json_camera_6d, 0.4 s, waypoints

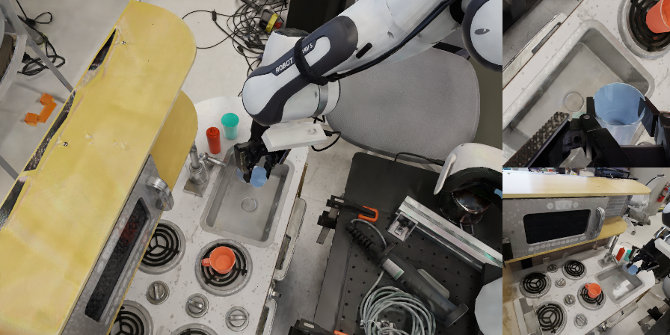R 13 19 1017, -18 79 58, -86 16 -48, 47. Camera 1090, 0 -48 -88
{"arm": {"position": [0.013, 0.019, 1.017], "rotation": [0.475, 0.587, -0.656, -0.861, 0.158, -0.483], "gripper": 0.047}}

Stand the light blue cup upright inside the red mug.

{"arm": {"position": [-0.028, 0.077, 0.962], "rotation": [0.087, 0.334, -0.939, -0.959, -0.226, -0.169], "gripper": 0.007}}
